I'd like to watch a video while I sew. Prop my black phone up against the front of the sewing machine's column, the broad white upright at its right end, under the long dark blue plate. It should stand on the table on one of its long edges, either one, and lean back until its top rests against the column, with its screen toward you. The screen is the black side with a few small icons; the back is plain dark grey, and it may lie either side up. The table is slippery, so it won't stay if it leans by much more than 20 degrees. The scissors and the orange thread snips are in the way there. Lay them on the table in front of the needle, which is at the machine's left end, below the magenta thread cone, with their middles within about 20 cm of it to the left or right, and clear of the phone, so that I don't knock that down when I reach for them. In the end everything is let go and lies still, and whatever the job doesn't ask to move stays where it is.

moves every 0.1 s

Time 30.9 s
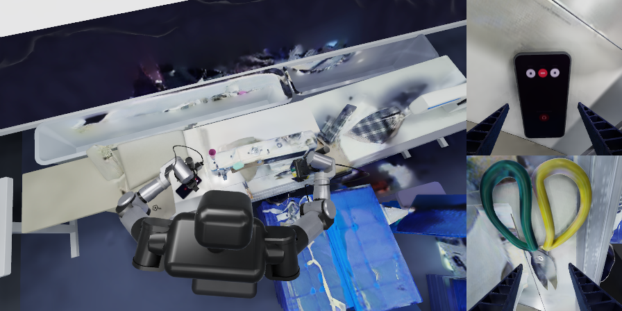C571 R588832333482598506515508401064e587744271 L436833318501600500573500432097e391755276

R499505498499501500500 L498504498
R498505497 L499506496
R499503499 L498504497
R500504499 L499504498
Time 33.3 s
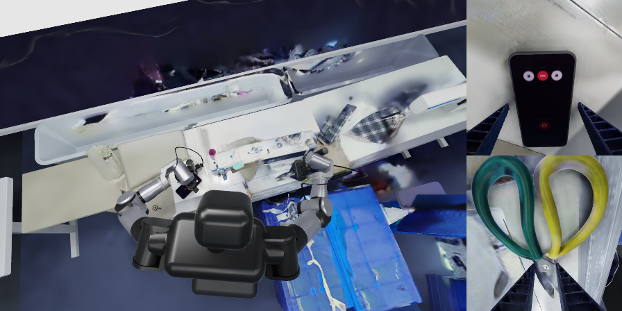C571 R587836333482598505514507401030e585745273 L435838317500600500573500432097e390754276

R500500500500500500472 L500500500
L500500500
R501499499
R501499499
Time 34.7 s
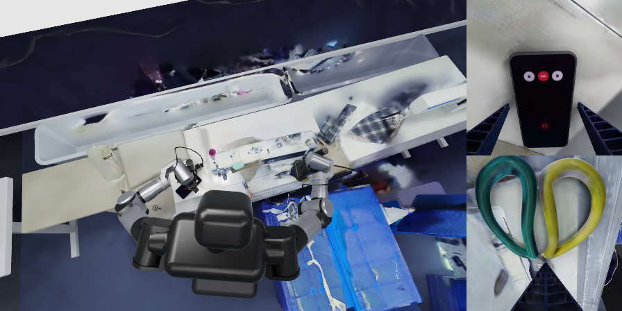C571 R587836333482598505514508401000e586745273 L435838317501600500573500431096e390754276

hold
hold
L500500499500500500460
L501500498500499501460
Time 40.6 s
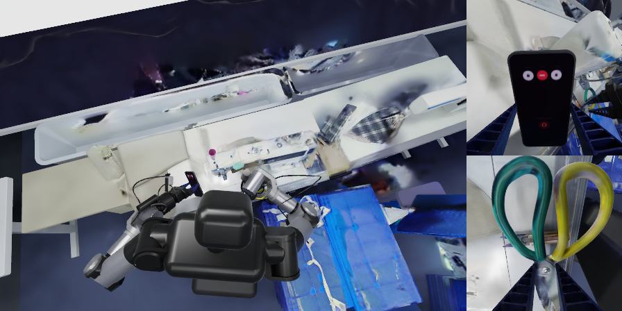C571 R516827303499600502534502406028e572761266 L448802313558546567573434482074e377741215

R443498487501496500490 L494495494509484480490
R443498487500497500490 L490498494509482479490
R447500488500498500490e462500522 L492494491511482476490e497506516
R449503489500498500490e464495522 L494493489511482476490
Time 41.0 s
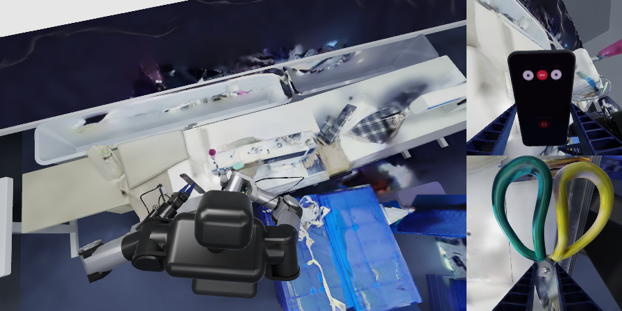C571 R493827298499600501537502407028e557764273 L445799312549519585553416488074e371737224

R463512493 L495495492510484479490
R472520495501498500490 L494494496510484479490
R489522498 L495495497508486482490
R497520499e499495507 L496496497507488485490
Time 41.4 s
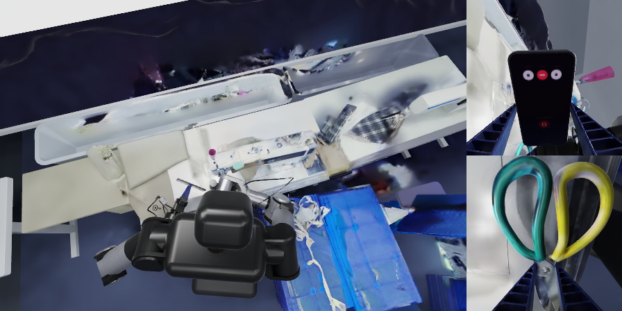C571 R483834296498600502539502408028e549764275 L442796310531497595529405487074e380749219

R501514501e503492510 L497496498506491489490
R502506503 L499498499504494493490
R500501502 L499498500502497497490
hold
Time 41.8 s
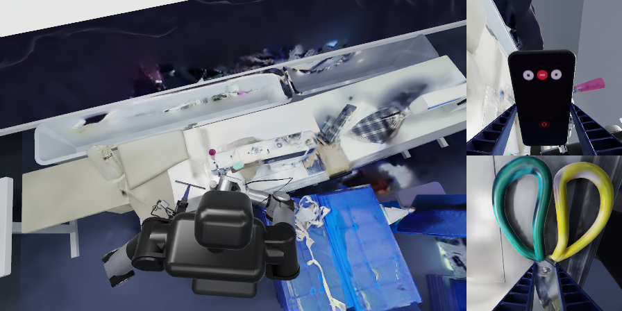C571 R483837296499600502539502408028e549763277 L442796309523490597522404485074e385753217

hold
hold
R500500501500500500520
R500500501500500500520
R500500501500500500516
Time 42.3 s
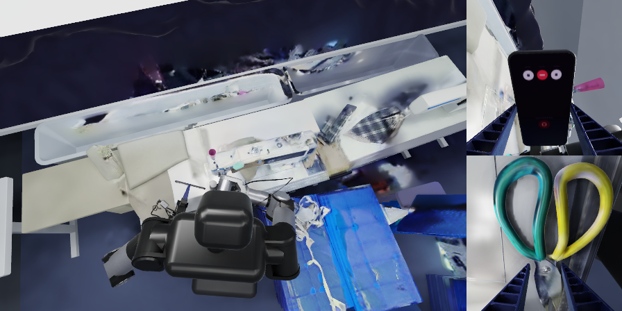C571 R483837296499600502539502408045e549762277 L442796309523490597522404485074e385753217

hold
hold
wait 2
R500487500
R500474500
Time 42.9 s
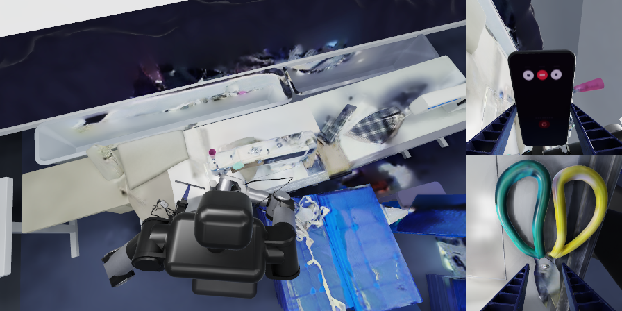C571 R483834296499600502539502408046e550762278 L442796309523490597522404485074e385753217

R493455498501506503500
R487443495501512505500e501487515
R480438495502516508500e497486516
R479439497503518508500
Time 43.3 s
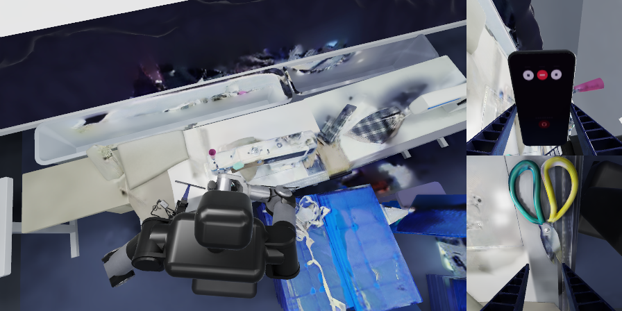C571 R478812295492600504519505402046e549757284 L442795309523490597522404485074e385753217

R476440499502518509500 L503500500
R474441504502517509500 L505500499
R473442511503517508500e485461534 L510501498
R473443516504517508500e483456533 L514501497
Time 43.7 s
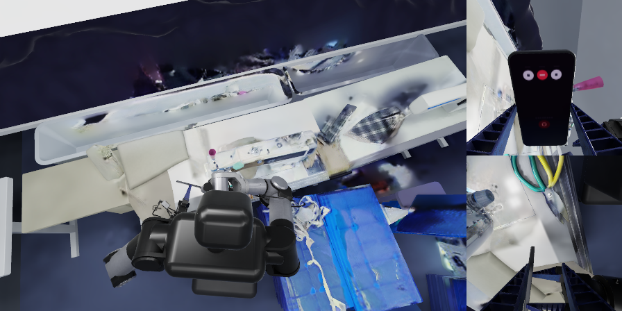C571 R468788297483598510491509401046e542748292 L444795309523489597522404484074e387754216

R475459517503514507500 L515501497
R476475515502512506500 L515501498
R484498510501507503500 L512501498
R492514505e505488507 L509501499
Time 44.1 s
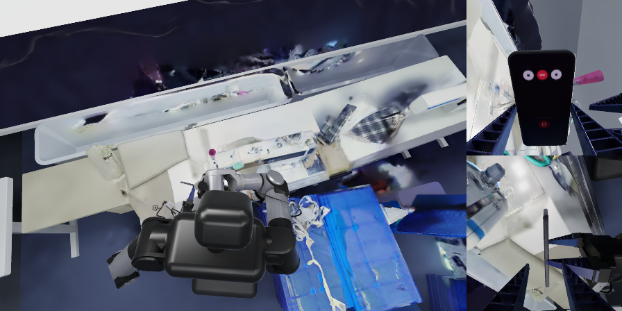C571 R460779303478596516477511403046e537742296 L449795308523490597522404484074e389756215

R498513501e508488507 L504501499
R502504502 L502501499
hold
hold
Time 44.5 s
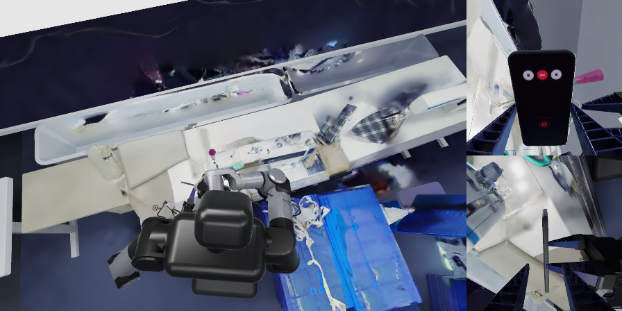C571 R460782303478596516477510403046e540739298 L450795308523490597522404484074e390757215

R498508501500500500484
R496515502500500500484
R496519502499500499491e503494503
R495519501e503490505
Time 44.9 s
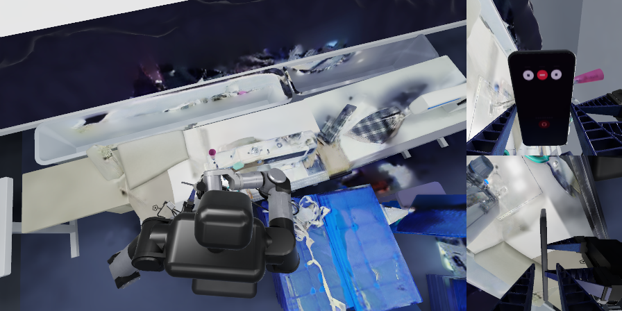C571 R458788304478596515477510403031e540738298 L450795308523490597522404485074e390757215

R499514504
R500510502
R500505501e502493503
R500502500e502492504
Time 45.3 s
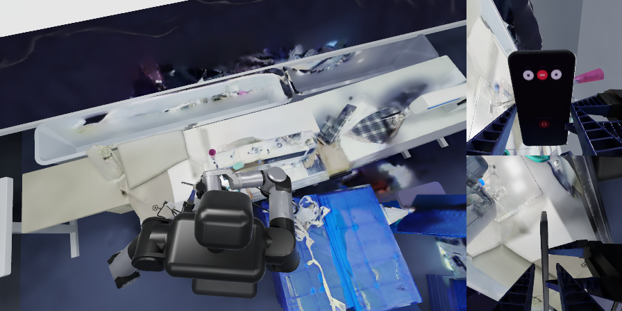C571 R457791304478596515477510403031e541737299 L450795308523490597522404485074e390757215

hold
hold
hold
R501501500500501500470
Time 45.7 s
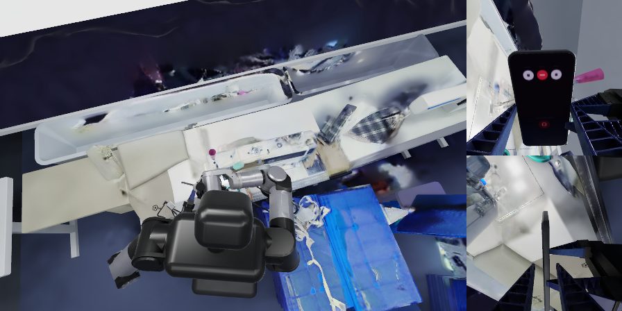C571 R457791305478596515477510403031e541735300 L450795308523490597522404485074e390757215

R500501500500501500470
R500500500500500500484
R500500501501500500493
R500500501501500500493
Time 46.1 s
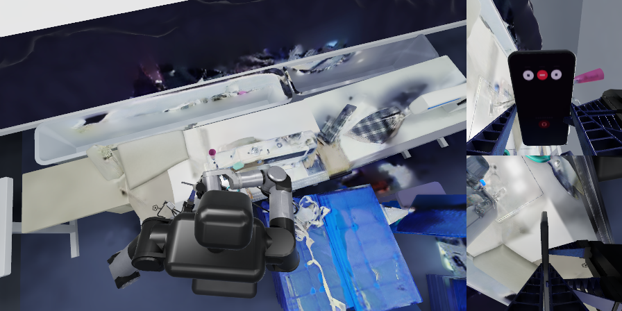C571 R457791304478596515477510403008e541736300 L450796308523490597522404485074e390757215

R500500501500500500493
hold
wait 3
L500500500500500499527
L500500500500500499527
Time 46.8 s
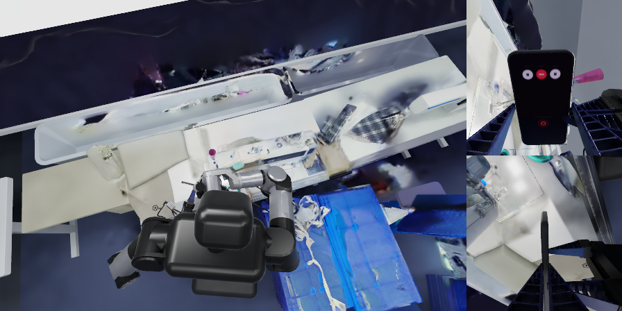C571 R457791305478596516476510403008e541736300 L450795308523490597522404484088e390757215

L500500500500500500520
hold
hold
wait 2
L499501494
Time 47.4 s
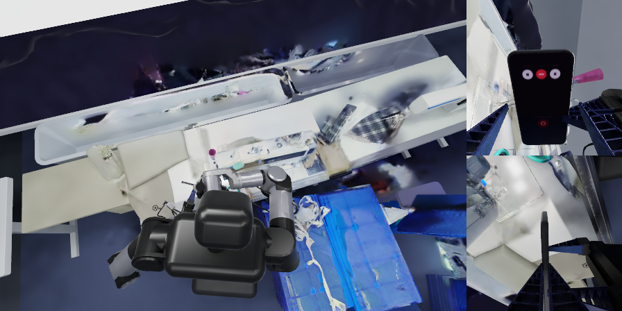C571 R457791305478596515477510403008e541735300 L450795307523489597522404484099e390756215

L497502489
R506500509 L490503483
R512499519501499500493e516488505 L483503481
R536504509502497498493e536491502 L476503486
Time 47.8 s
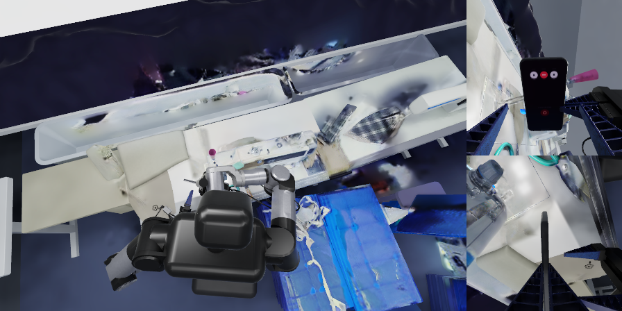C571 R462791308478596516478511403008e547734300 L445796301523489597521404484099e387753214

R557509494503494496493 L473502491
R567513487503493495493 L477501495
R566512491503493496493 L483501497
R565511498503493497493 L491501499
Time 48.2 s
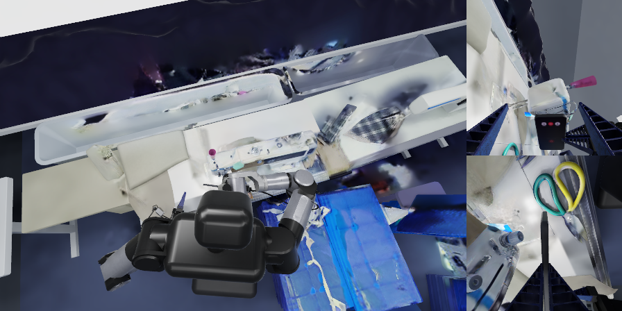C571 R489796305483597518489517402008e570731293 L437796300524490597522404484099e383750214

R565511504503494497493e561494467 L497501499
R564511510502495496493e556490463
R564510514502495497493
R564509519502495497493
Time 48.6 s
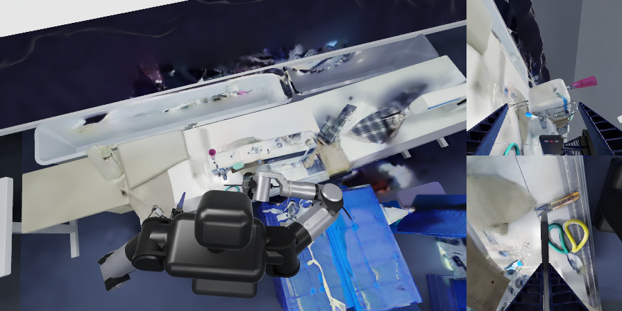C571 R516800309486597520499520402008e593725278 L436796300523490597522404484099e383750215

R564509520502496496493
R564509523503497497493
R564510523503497497493e523481466
R565510523502496496493e517484470
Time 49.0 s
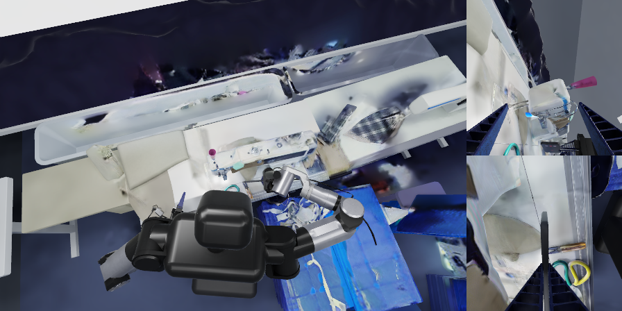C571 R542804317489597523509524403008e604715264 L436796300523490597522404484099e383750214

R565510523502496497493
R566509524503497497493
R567509523503497496493
R567510523502497496493
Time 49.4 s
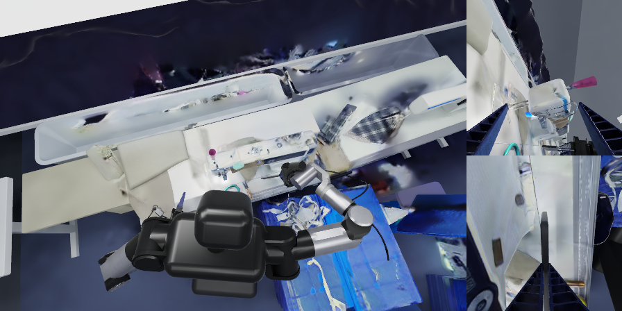C571 R569807325491596526518527405008e607710257 L436796300523490597522404484099e383750214

R567511523502497497493 Le503500495
R551517525502499497493 Le503500495
R534522527502500498493 L498500501
R510524523e491531514
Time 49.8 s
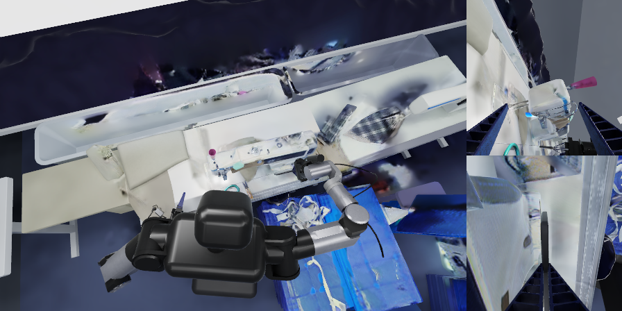C571 R586815334493596527523528407008e606715259 L436797300523490597522404485099e384749213

R503523519e490529514
R497517511
R500509505
R501503502
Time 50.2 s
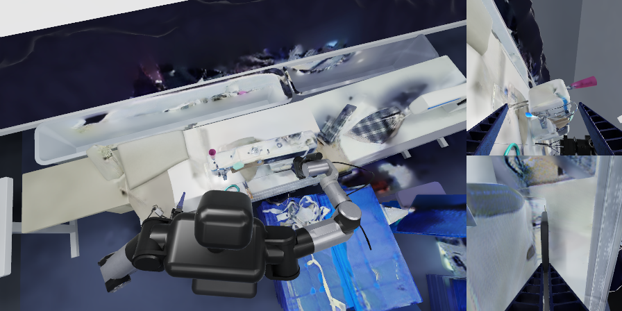C571 R586820338493596528522529407008e603722262 L436796300523490597522404484099e384749213

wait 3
R500501501
R500502501
R500503501
R500503500
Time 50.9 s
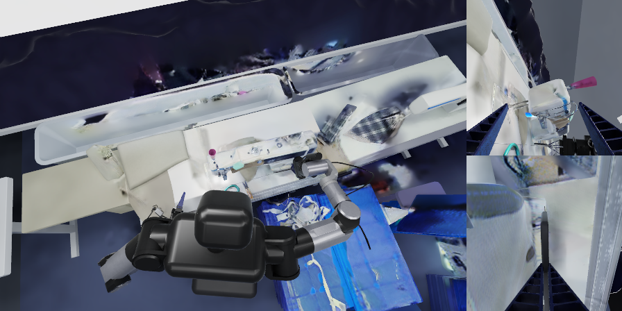C571 R586821338493596528522529407008e603722262 L436796300523490597522404484099e384749213

R500503500
R500503500
R500503499
R501503499
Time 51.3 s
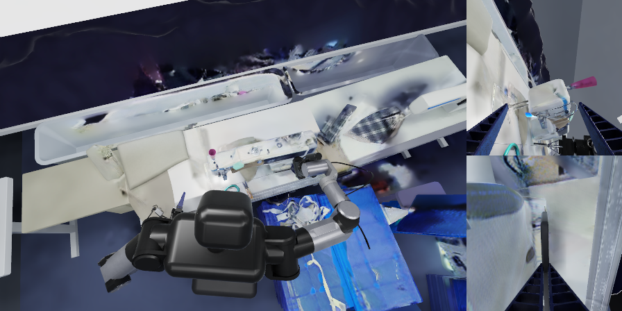C571 R586822338493596528522529407008e603723262 L436796300523490597522404484099e384749213

R501503499
R500504499
R500504499
R500505498
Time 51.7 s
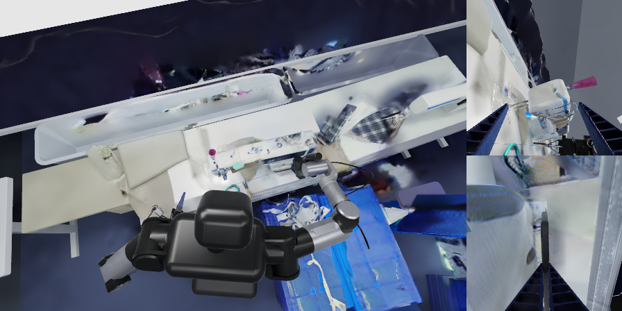C571 R587822339493596529522529407008e603723263 L436796300523490597522404484099e384749213

R500500500
hold
hold
hold
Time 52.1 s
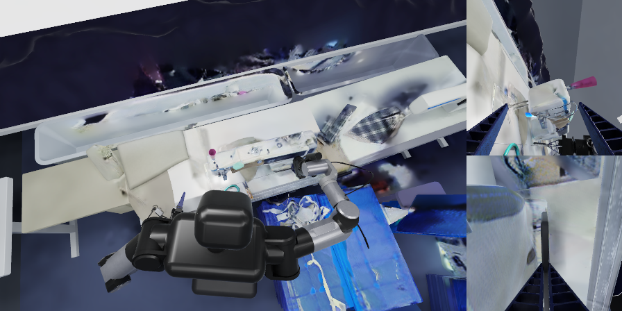C571 R587822339494596528522529407008e602723263 L436796300523490597522404484099e384749213

hold
R500501500501500500514
R500501500501500500507
hold
hold
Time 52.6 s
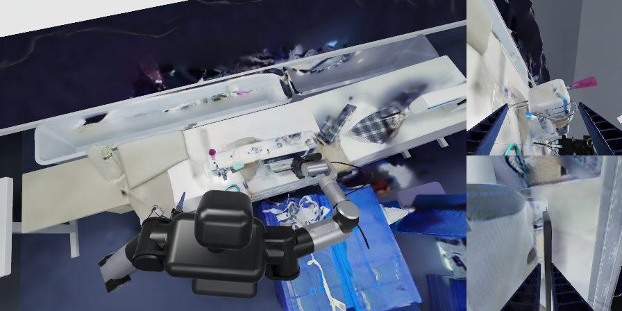C571 R586822339493596529522529407015e603723263 L436796300523490597522404484099e384749213

hold
hold
hold
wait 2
R499498502505500501500
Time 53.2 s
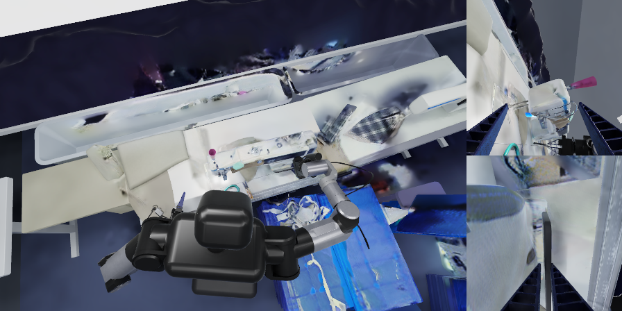C571 R587822339493595530522531407015e603723262 L436796300523490597522404484099e384749213

R499497504510500503500
R498497503513500504500
R498497504515500504500
R498497503515500504500
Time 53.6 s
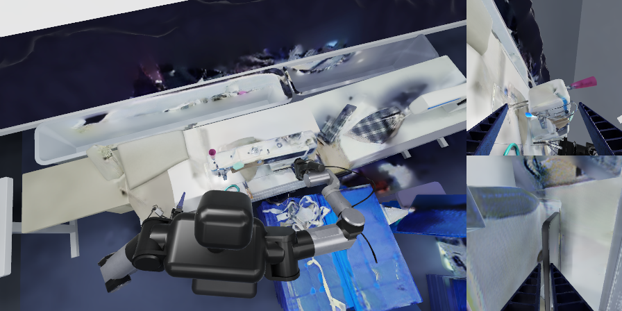C571 R586821342489587549520550416015e606722254 L436796300523490597522404484099e384749213

R498498503515500505500
R498498503515500505500
R499499503515500504500
R499499504514500504500
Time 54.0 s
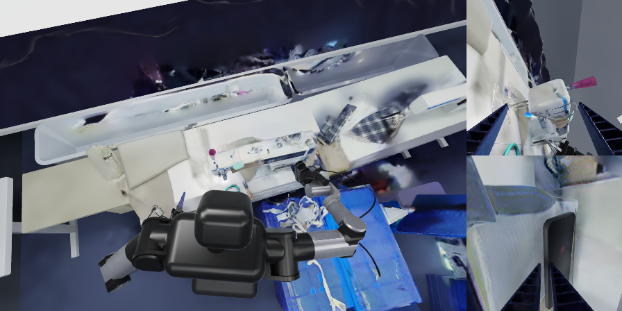C571 R585820343485573567517569430015e606726246 L436796300523490597522404484099e384749213

R499499504513500504500
R500499504513501504500e484553459
R504497505513502505500e477555460
R507499503509503504500
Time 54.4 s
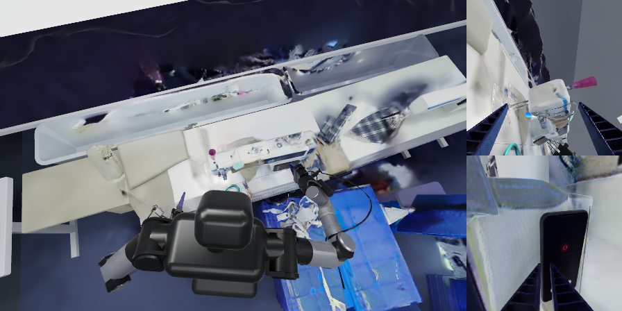C571 R584820345481559579515581443015e600742234 L436796300523490597522404484099e384749213

R505498505508502503500
R501499503504501502500
R502500501
R502499501
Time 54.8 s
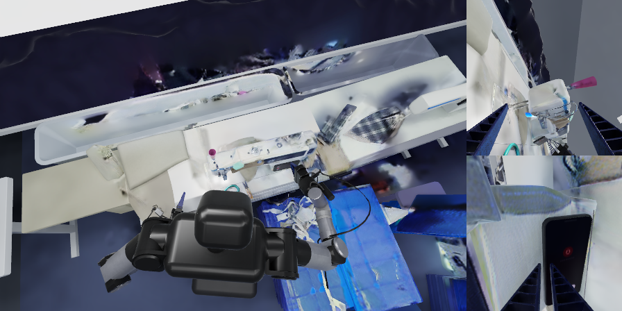C571 R585819346481555582512584447015e596748231 L436796300523490597522404484099e384749213

hold
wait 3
R502494493
R504489485
R508483474
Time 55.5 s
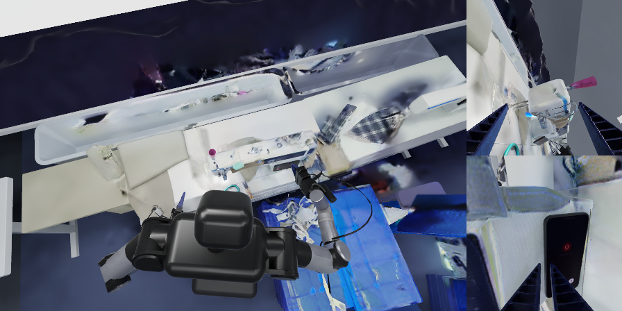C571 R586816342481554582512584447015e597746227 L436796300523490597522404484099e384749213

R509478466
R509481470
R506486478
R503492488
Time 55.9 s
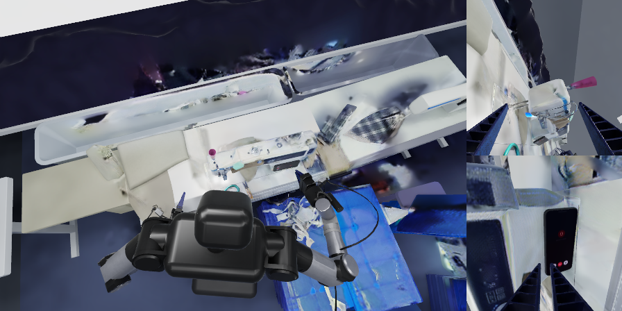C571 R589809331481554582512584447015e599739217 L436796300523490597522404484099e384749213

R501498496
hold
hold
hold
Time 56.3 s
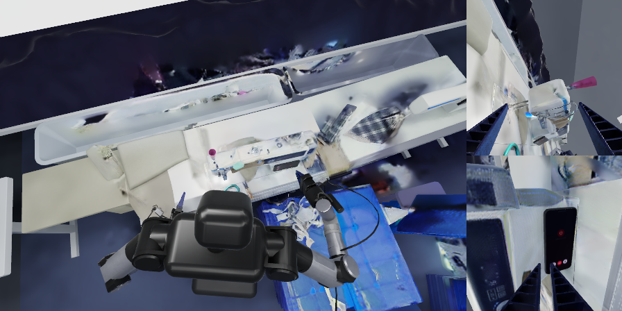C571 R589809331481554582512584447015e599739216 L436796300523490597522404484099e384749213

hold
hold
hold
hold
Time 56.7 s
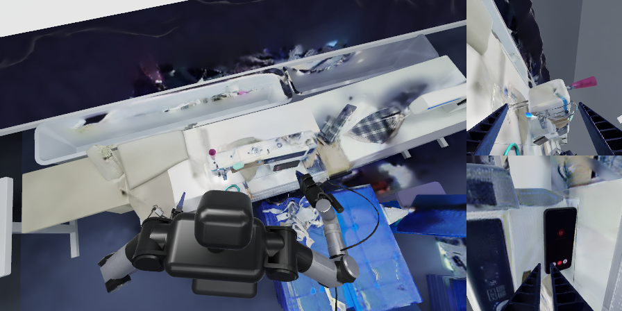C571 R589809331481554582512584447015e599739216 L436796300523490597522404484099e384749213

hold
hold
hold
hold
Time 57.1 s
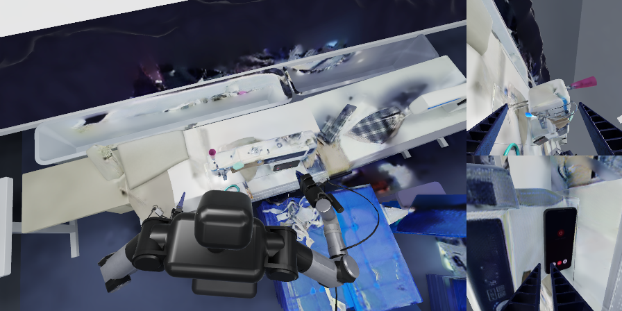C571 R589809331481554582512584447015e599739216 L436796300523490597522404484099e384749213

done
